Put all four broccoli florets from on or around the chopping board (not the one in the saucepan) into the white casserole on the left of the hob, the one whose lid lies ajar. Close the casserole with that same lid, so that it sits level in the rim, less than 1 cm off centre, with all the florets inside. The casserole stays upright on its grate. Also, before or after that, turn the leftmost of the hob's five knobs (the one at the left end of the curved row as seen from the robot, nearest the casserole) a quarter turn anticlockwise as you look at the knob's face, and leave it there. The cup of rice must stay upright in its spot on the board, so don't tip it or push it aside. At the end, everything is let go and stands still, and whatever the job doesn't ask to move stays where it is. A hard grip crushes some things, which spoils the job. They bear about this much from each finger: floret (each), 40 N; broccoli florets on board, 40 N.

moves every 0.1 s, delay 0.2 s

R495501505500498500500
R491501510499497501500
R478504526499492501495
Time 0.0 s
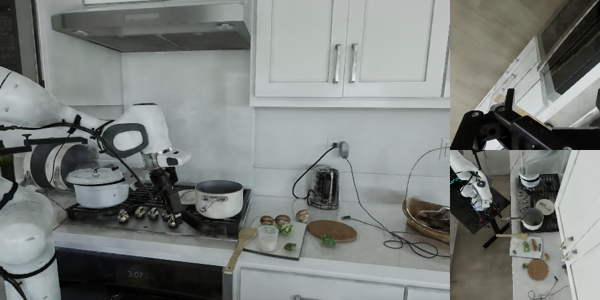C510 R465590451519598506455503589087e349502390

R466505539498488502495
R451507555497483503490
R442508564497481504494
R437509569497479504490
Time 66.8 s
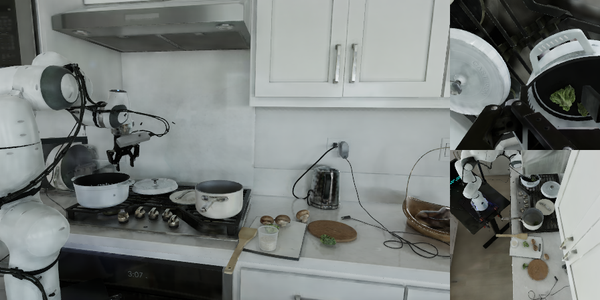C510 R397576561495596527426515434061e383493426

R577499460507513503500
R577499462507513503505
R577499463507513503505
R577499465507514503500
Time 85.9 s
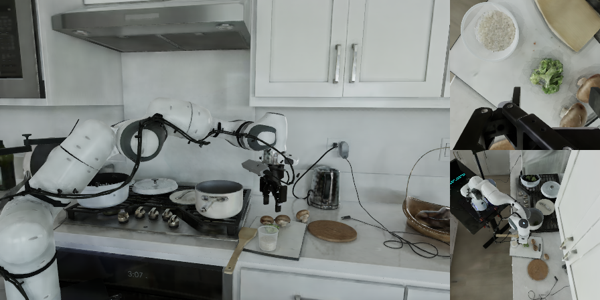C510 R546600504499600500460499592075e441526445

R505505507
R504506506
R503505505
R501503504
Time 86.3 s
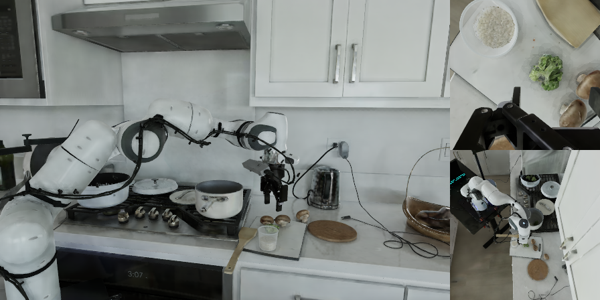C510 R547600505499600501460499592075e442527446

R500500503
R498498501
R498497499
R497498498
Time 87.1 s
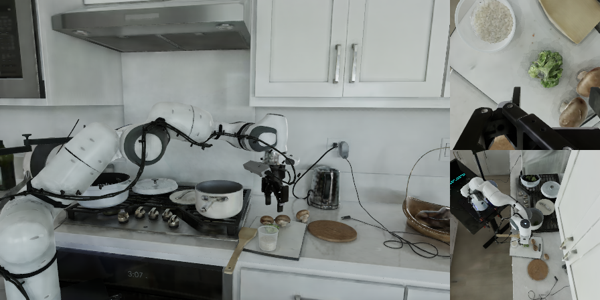C510 R548601506500600500460501592075e443529447

R498499500
R498499499
R498499499
R498499499
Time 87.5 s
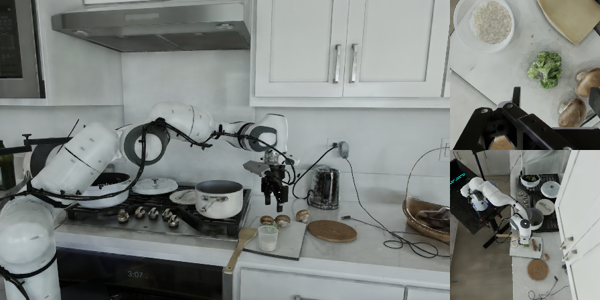C510 R547601506500600500460500592075e443529447

R500505499
R501511499
R502525500500500500494
R504537501500500500494
R506546502500500499495
R507551503
R506550503
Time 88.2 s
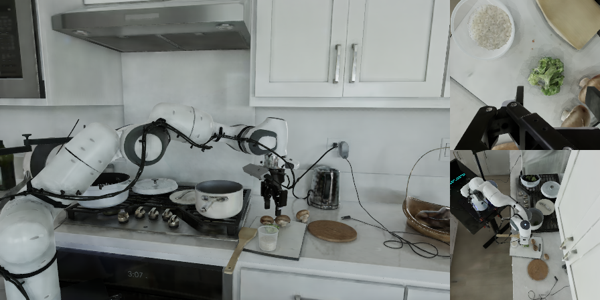C510 R547607506498600499460500592068e443530447

R505547503
R504536503
R504528503
R504517504502499498500
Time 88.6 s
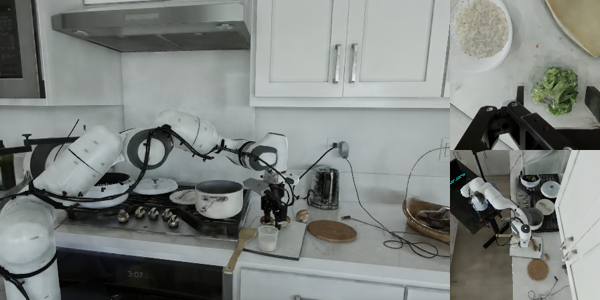C510 R547619505498600498460501592068e444533448

R504510504502499498500
R505505504502499498500
R505504504502499498500
R505504504502499498460
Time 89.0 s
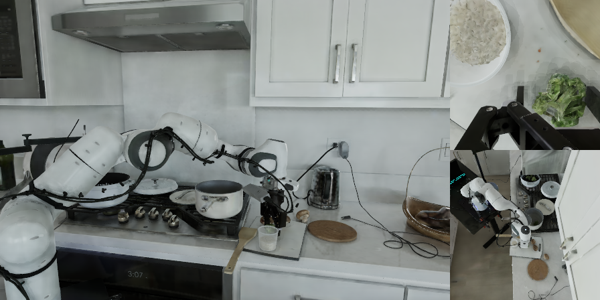C510 R547624505498600498460500592068e445533448

R505504504502499498460
R504504503501499498460
R502504502501499499460
R501503502500499499460
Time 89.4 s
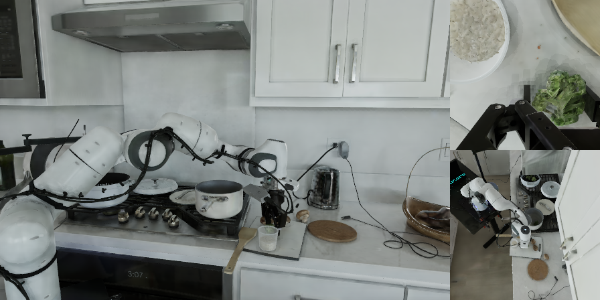C510 R548624506499600500461500592046e445533448

R500502501500499500460
R500502501500499500460
R500502500500499500460
R500502500
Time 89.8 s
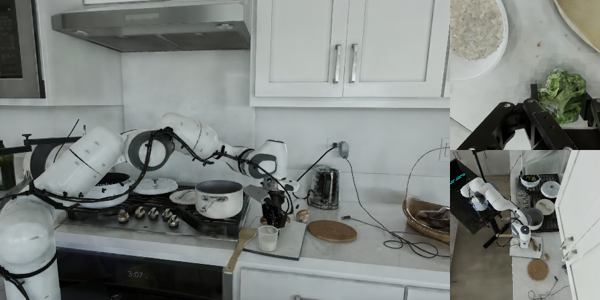C510 R548624506500600500460500592040e445533448

hold
hold
hold
hold
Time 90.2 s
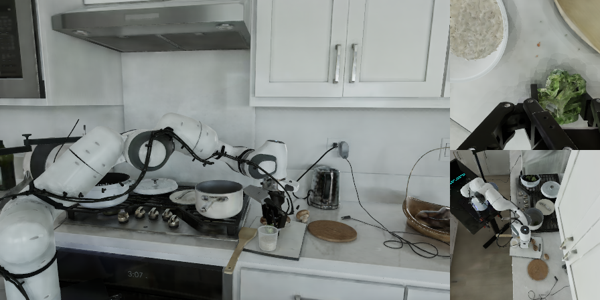C510 R548624506500600500460500592040e445533448

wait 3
R500493500
R500485500
R499463500
R499442499
R492417500499493500490
R484401500499487500490
R476401501499482500490
R471408501498480500490
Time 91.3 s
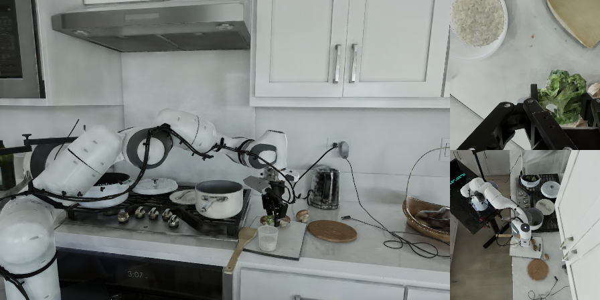C510 R548612508501600501456499590040e443531447

R457424504498478500490
R446437508497477500490
R427453513497472500490
R412464515497467500490
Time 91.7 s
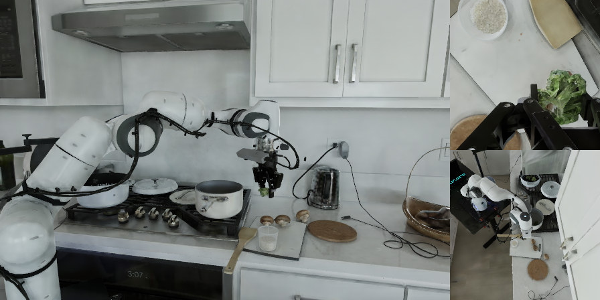C510 R540587512502600503439499579040e437521445

R401476514497467500490
R399484512497468499490
R399490510498470498490
R401494509499471497490
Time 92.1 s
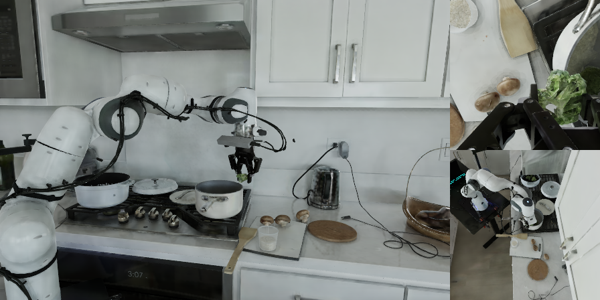C510 R513577523500600503414498551040e423509442

R403495508499471497490
R405495508499472496490
R407495509500472496490
R409494511501472496490
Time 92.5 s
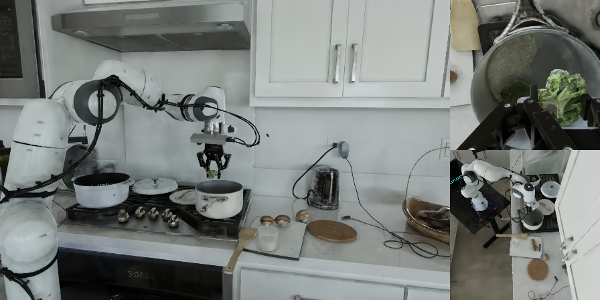C510 R487576530499600502403499526040e410500437

R410494512501472497490
R411493513501473497490
R412493515501473498490
R412493517502473498490
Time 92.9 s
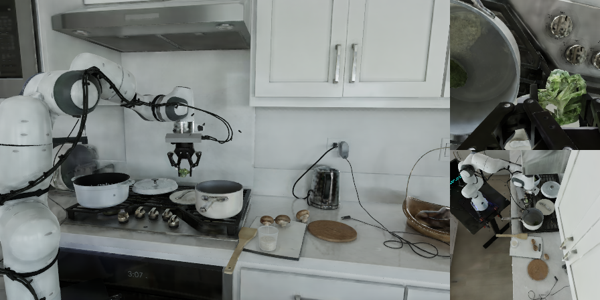C510 R454577539501600501400501491040e397495432

R413493519502473499490
R414493521502473500490
R414493522502473500490
R414492524502473501490
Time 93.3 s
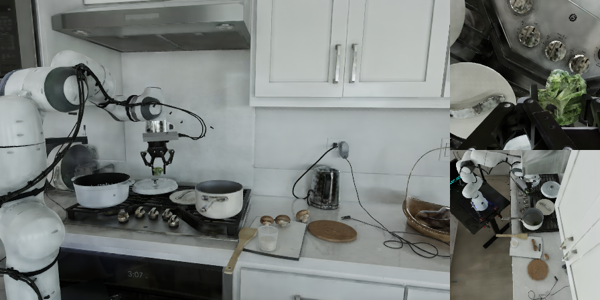C510 R425577546503600501408503462040e390494430

R414492525502473501490
R415493526502473501490
R423497527502474501490
R432501529502475501490
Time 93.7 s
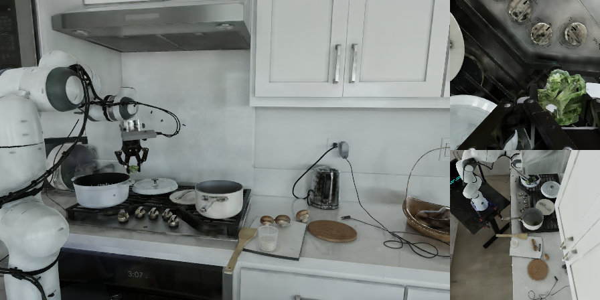C510 R396577552503600503423504436040e386494432

R451510527501480500490
R465517525501484500490
R478532523500490501490
R485545521500495501490
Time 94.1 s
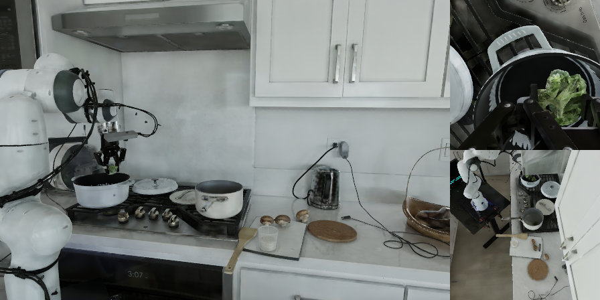C510 R377579557502600504439505421040e385495435

R493556517
R499564513
R503561510
R505555508501504499490
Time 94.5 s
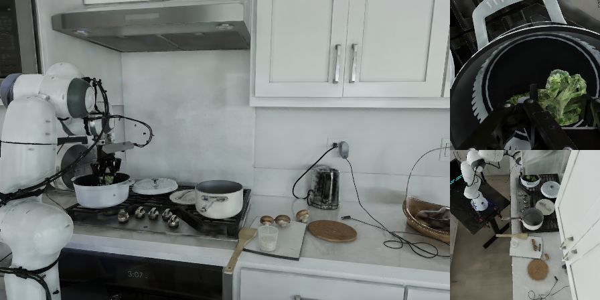C510 R370596562500600504446503416040e388498444

R505538507501504499490
R506525506501504499490
R506509505502504498490
R507500505502505498490
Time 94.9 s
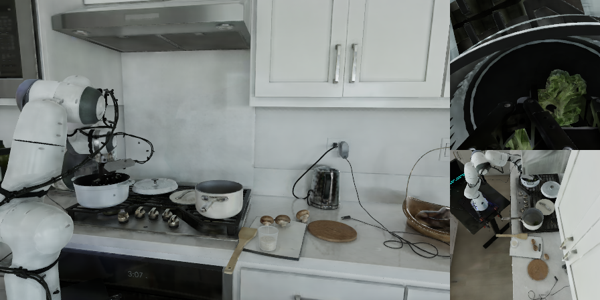C510 R370613562499600503447502415040e390502450

R508497504502505498490
R508498503501505498490
R508498503501504498517
R508498503501504498517
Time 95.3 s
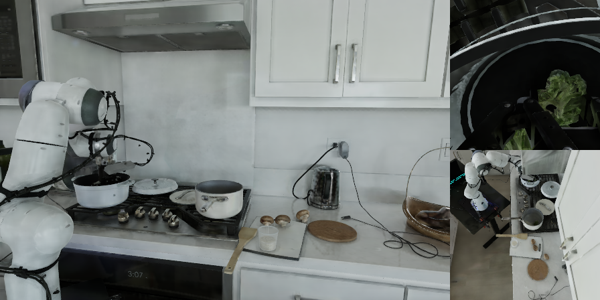C510 R370613563499600504447503415040e391502451

R508497502501503498517
R506497502501503499511
R503496501
R500496500
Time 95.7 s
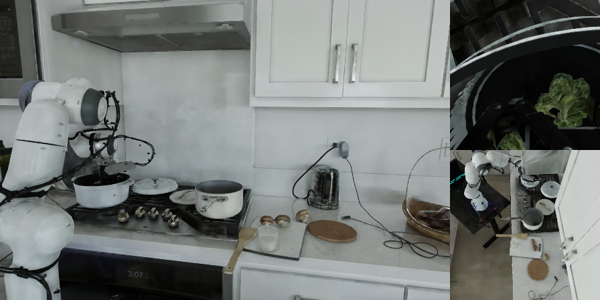C510 R371614564500600505444504417056e391502451

R499496499
R499497499
hold
hold
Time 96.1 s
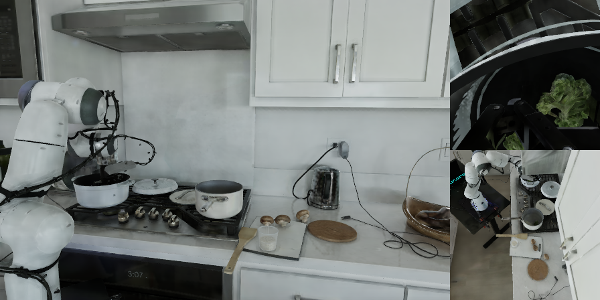C510 R372613564501600506443505418057e390502451

R500501498
R500502498
R500502498
R500501498
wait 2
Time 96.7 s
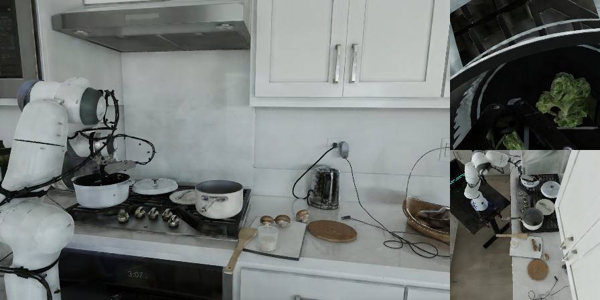C510 R371613564501600506443505418057e390502451

hold
R500494499
R500488499
R500469498
R499453497
R499433497
R498421497
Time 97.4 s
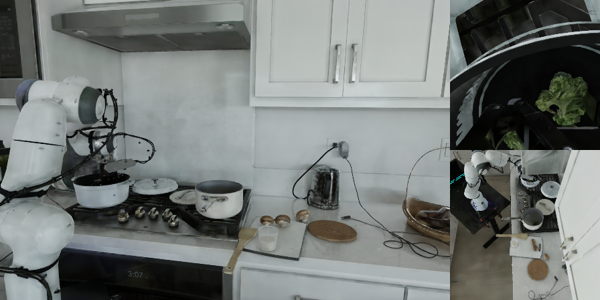C510 R372608564502600506442506418057e389500448

R502425503
R507435510499498502500
R516454523502507505505
R523469534505515508505
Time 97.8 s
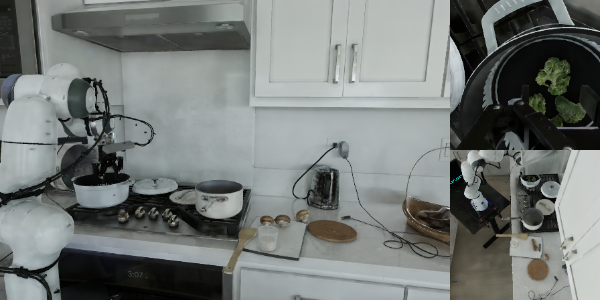C510 R374586563504600507441508420057e387498442

R536485550508524511509
R545496563510530512506
R550503575512533513510
R551507582513534513506
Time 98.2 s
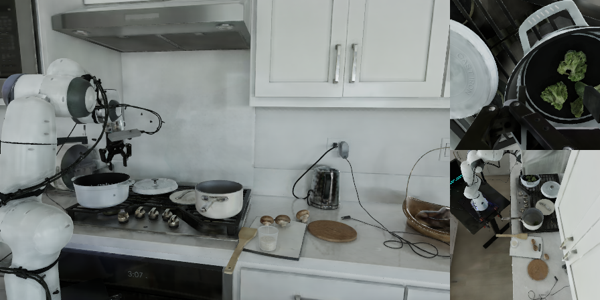C510 R384576572502599514426511434069e389499444

R549509582513533513509
R547510580513533512505
R538513570511529510507
R529517561510526508500
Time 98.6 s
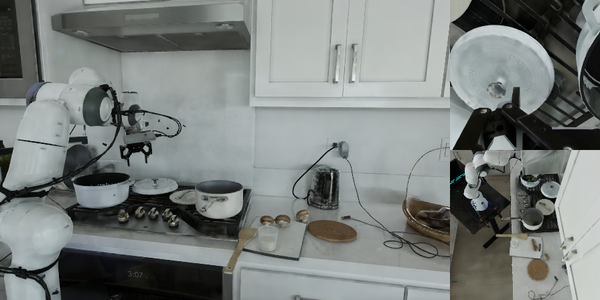C510 R399577590498597526408509461078e395504453

R519524552509522507506
R512530546508520506500
R507529536507515504500
R504526528505512502500
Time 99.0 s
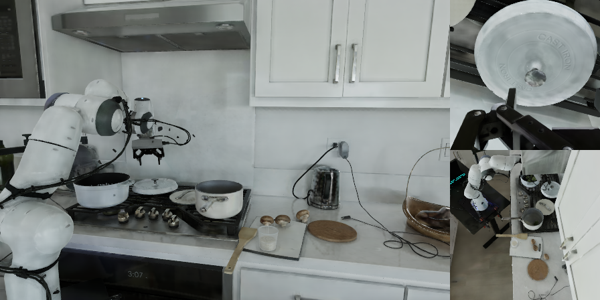C510 R408582604498593535401502487085e399511461

R502516520503507501500
R502508515502504500500
R503503512
R503502511
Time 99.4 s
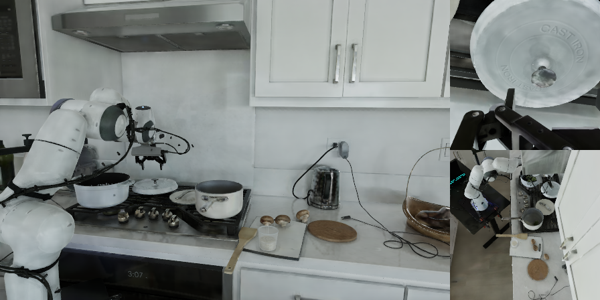C510 R408589610499592539400499499086e400514466

R503503510
R503504509
R502504509
R501504507
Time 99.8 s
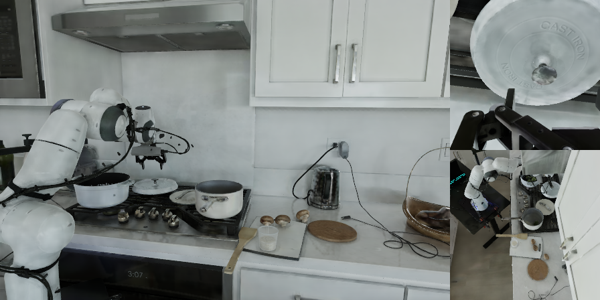C510 R409589611500592540400500500086e400515466

R501502505
R500501502
hold
R500498499
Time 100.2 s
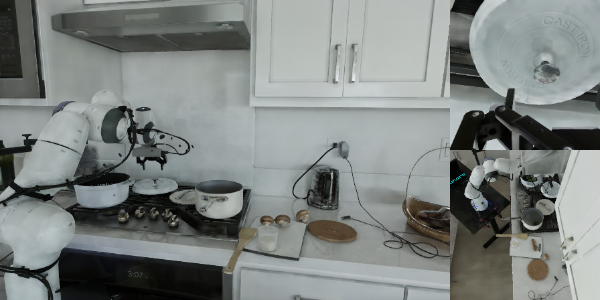C510 R409590613500592540400500500086e400516468

R500498498
R500499498
R500500497
R500500497
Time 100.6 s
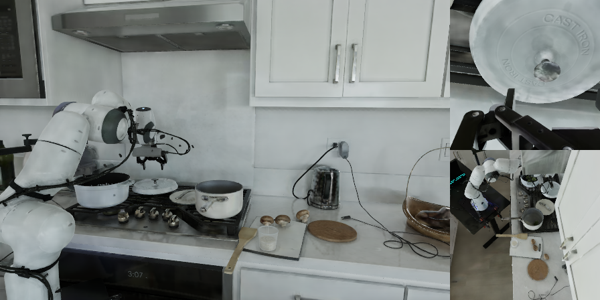C510 R409590613500591541400500500086e400517468

R500500497
R500500497
R500500497
R500506500
R500511502
R500524507
R499535512
R499541517
R499542520
R500533519
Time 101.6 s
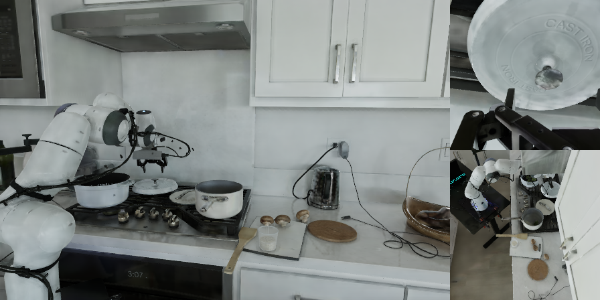C510 R409597614500592539400500500086e401519470

R501523518
R501512515
R501504512
R501500509
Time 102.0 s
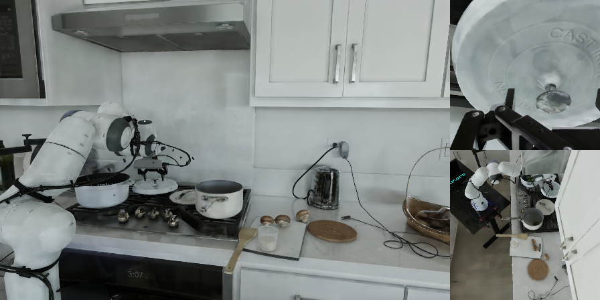C510 R409606617500592539400500500086e401524474

R501499508
R501500507501500500460
R501502506501500500460
R501503504501500500460
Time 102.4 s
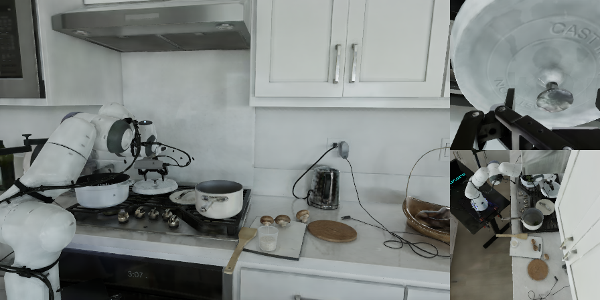C510 R409605618500592540400500500083e401525475

R500502502500500500460
R500501501500500500460
R500499500500500500460
R500499499500500500460
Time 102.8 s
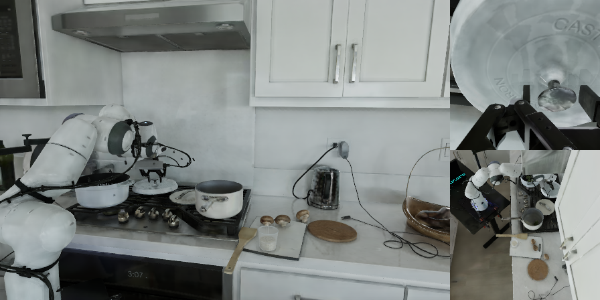C510 R409606619500591540400500500051e401526476

R500499499500500500462
R500499499500500500462
R500499499500500500462
hold
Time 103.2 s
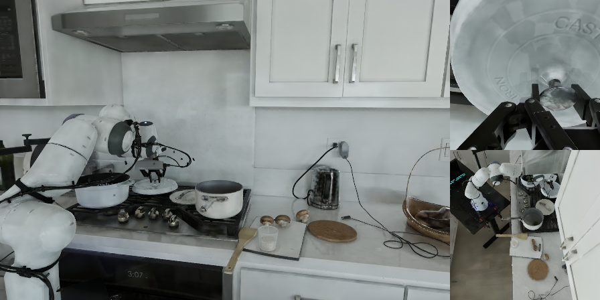C510 R409606620500591541400500500038e401526476

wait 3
R500492499
R500485499
R500464500
R500443501
R500419502
R499397505
R498393505503500501490
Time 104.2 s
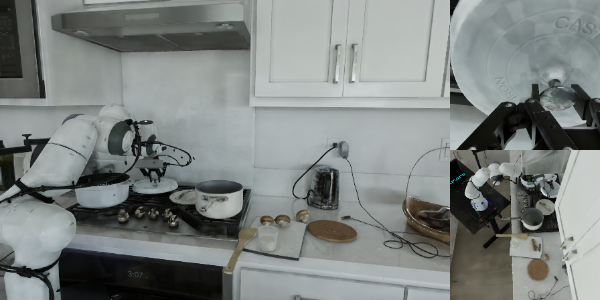C510 R410604619500592538400500500038e401526476

R496398504503499501490
R494419503503499502490
R493438503503499503490
R493457503503498503490
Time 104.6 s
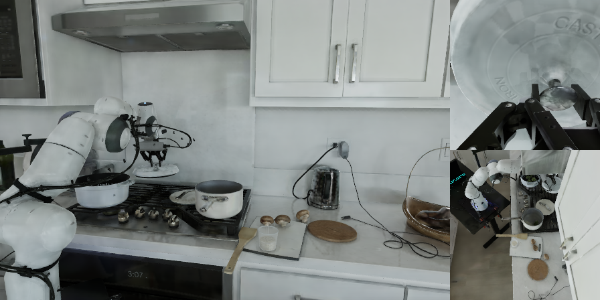C510 R411583620503592538400502501038e399524475

R494468503503498503490
R494472504503498503490
R494473504503498503490
R494472504504498503490
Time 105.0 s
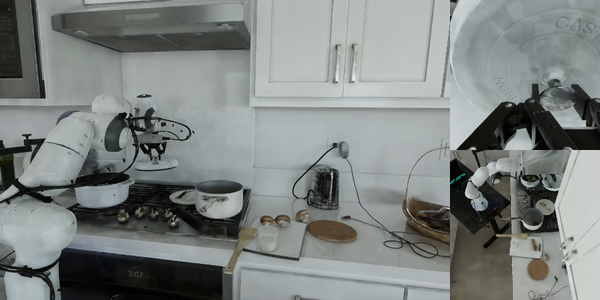C510 R411576620503593538400503501038e399524475

R494471504504498503490
R495473503503498503490
R496480501502498502490
R499490499
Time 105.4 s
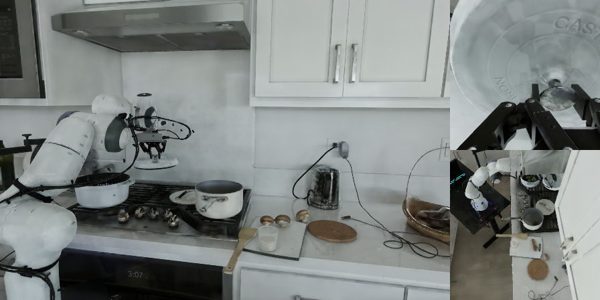C510 R410573621502592539400501501038e398524475

R500498498
R501504497
R501504497
R500504498
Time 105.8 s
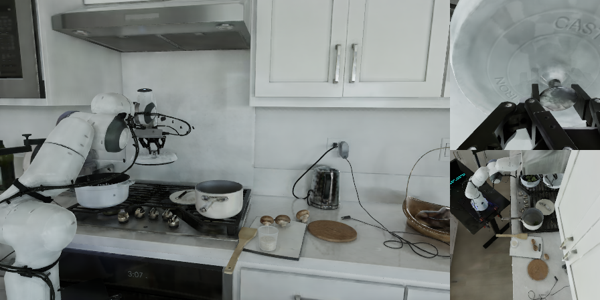C510 R409568621500591541400500500038e398524475

R500503498
R499502499
hold
hold
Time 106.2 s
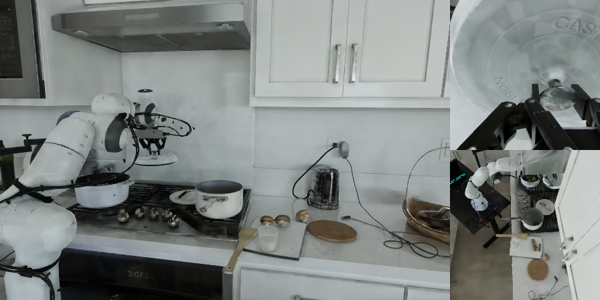C510 R410569621500592540400500500038e399524475

hold
R501498500
R501498500
R496498495501498500490
R491499491501496500490
R476500477500490500490
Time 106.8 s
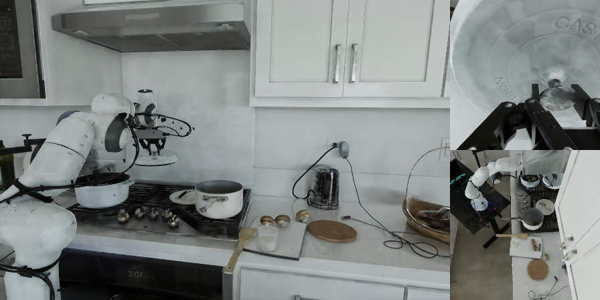C510 R409570621500592540400500499038e399523475

R464500464500485500490
R451501449499480499490
R444501438499476499490
R442501431499475498490
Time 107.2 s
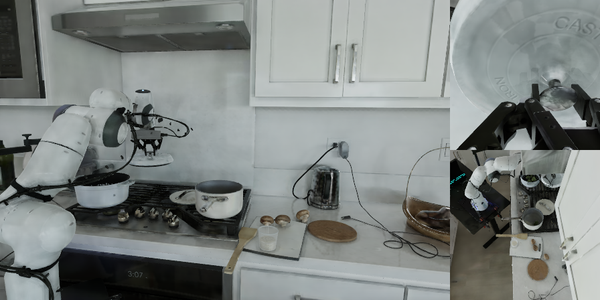C510 R402570617494591541401499489038e398518469

R443502428500474498490
R446502428500474498490
R448501429501475498490
R453500435501477498490
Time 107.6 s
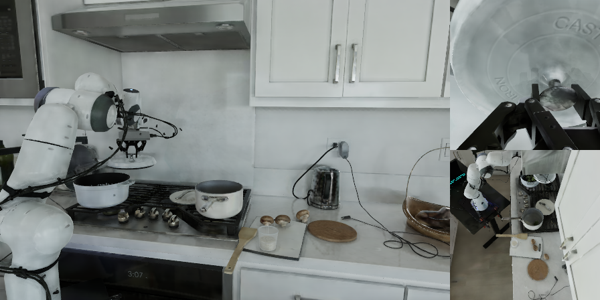C510 R380570597481591536409498459038e394504454

R457498442502478498490
R467498454502482498490
R475499465502484499490
R486503477502490500490
